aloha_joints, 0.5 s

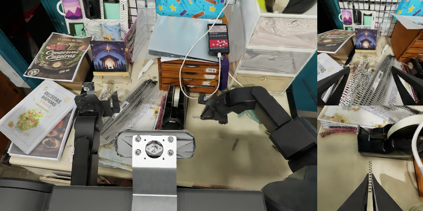R joints -33 34 41 -73 -34 65 41, 414 -150 71, 3 60 -80, 100 -6 -1, 6. L joints -2 -5 2 112 6 1 -42, 446 230 185, 93 0 -36, 1 -100 3, 99. Camera -4 -17 841, 52 5 -85, 3 -100 -4
[-0.033, -0.087, 0.034, 1.955, 0.112, 0.021, -0.728, 0.99, -0.584, 0.587, 0.723, -1.275, -0.596, 1.132, 0.711, 0.06]

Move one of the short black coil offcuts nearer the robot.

[-0.033, -0.087, 0.034, 1.955, 0.112, 0.021, -0.728, 0.99, -0.589, 0.601, 0.729, -1.280, -0.602, 1.139, 0.714, 0.01]
